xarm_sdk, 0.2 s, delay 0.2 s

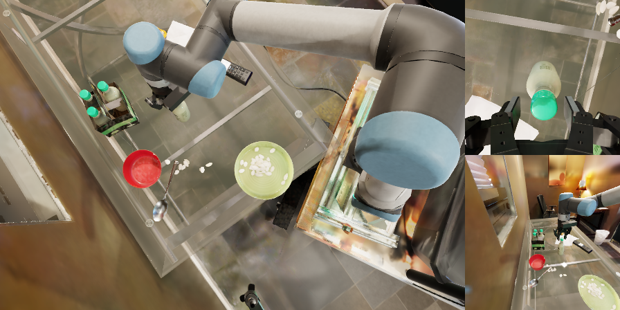R 611 130 164, -1 0 -100, 32 95 -1, 44. Camera 335 338 975, 7 -15 -99, -91 -42 0
arm.set_servo_cartesian([611.0, 130.4, 164.2, -179.6, -0.4, 161.2])
arm.set_gripper_position(444)

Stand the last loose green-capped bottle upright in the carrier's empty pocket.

arm.set_servo_cartesian([606.2, 133.7, 164.0, -179.6, -0.4, 161.3])
arm.set_gripper_position(446)
